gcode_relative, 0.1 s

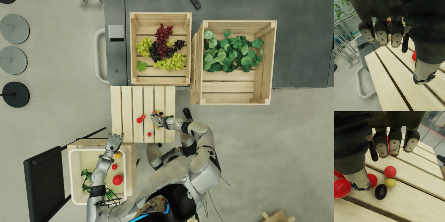R 176 -53 151, -5 -7 -100, 44 89 -9, 48, tips -17 61 143, -17 128 146, -20 81 88, -31 82 80, -48 89 77. L 212 190 259, -6 5 -100, 60 -80 -8, 53, tips 3 60 144, 2 129 144, 11 84 89, 24 88 82, 39 94 78. Camera 252 -172 987, -8 6 -99, -56 -83 0

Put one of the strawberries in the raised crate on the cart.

T1 G91 G1 X-0.2 Y0.9 Z-4.8 A-0.2 B0.0 C-0.1 S48.1
T2 G91 G1 X0.0 Y0.0 Z0.0 A0.0 B0.0 C0.0 S57.0
